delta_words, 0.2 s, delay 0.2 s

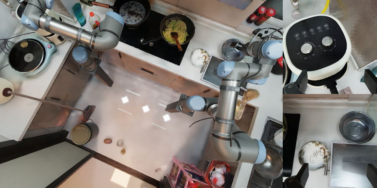R 611 784 410, 20 86 47, 92 0 -38, 88. L -724 794 756, -40 81 43, 73 1 68, 87. Camera 2030, 0 99 15, 100 0 0

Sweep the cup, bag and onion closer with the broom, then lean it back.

L left 83 near 111 tipaway 2 ccw 26 tipleft 2 open 1
